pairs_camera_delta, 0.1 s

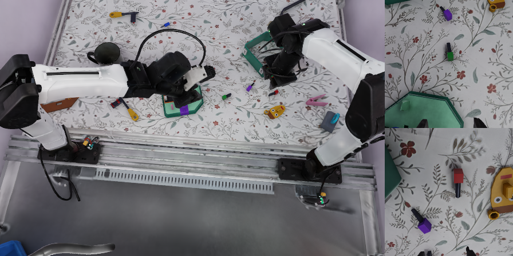R 259 -152 849, -7 32 95, 35 90 -27, 34. L 14 -113 804, 62 3 78, 32 90 -29, 38. Camera 854, 1 -31 -95

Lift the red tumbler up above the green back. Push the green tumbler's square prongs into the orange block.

R: position x=+25 y=+7 z=+9 rotation rx=+0.3 ry=+3.8 rz=-1.3 grip=+1 | L: position x=+32 y=+1 z=+25 rotation rx=+1.5 ry=+0.3 rz=-7.5 grip=+1
